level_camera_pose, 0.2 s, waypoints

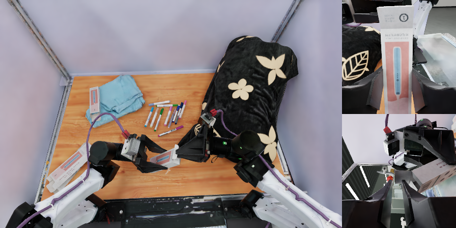R 31 543 177, -99 -8 13, -9 100 -2, 16. L -13 630 176, 98 -14 -14, -15 -2 -99, 48. Camera 902, 1 87 49, 100 -1 0
R508636294401492513491600498016 L497657294598486486485498401048

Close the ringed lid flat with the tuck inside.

R512636294401491514491600498016 L497657294598486486485498401037
